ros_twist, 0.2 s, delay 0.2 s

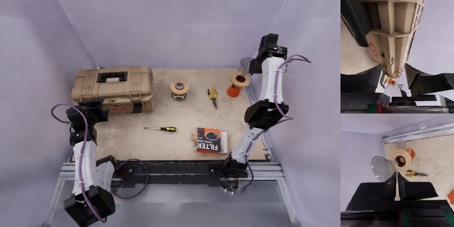R 485 -444 256, 41 -44 -80, -87 7 -48, 4. L 297 349 206, 89 12 -44, 43 6 90, 69. Camera -110 11 854, 48 -1 -88, 0 -100 1

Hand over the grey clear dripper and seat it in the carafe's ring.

right_twist: {linear: {x: 0.004, y: -0.001, z: -0.056}, angular: {x: -0.01, y: -0.01, z: 0.00}}
right_gripper: {position: 0.000}
left_twist: {linear: {x: 0.000, y: 0.000, z: 0.000}, angular: {x: 0.00, y: 0.00, z: 0.00}}
left_gripper: {position: 0.070}
